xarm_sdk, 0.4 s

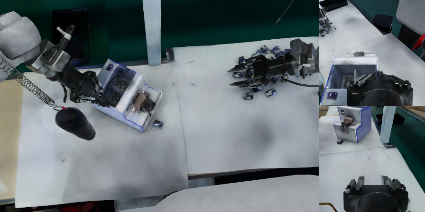R 434 -247 41, 12 75 -65, 99 -16 0, 45. L 358 130 127, -36 -53 -77, -83 56 0, 5. Camera 121 23 879, 28 -3 -96, -12 -99 0
right.set_servo_cartesian([434.2, -246.5, 40.9, -179.8, -49.8, 80.3])
right.set_gripper_position(431)
left.set_servo_cartesian([357.7, 129.9, 126.8, -180.0, -39.5, -124.3])
left.set_gripper_position(44)

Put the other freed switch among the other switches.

right.set_servo_cartesian([401.5, -189.3, 42.6, -179.8, -50.1, 76.2])
right.set_gripper_position(434)
left.set_gripper_position(0)
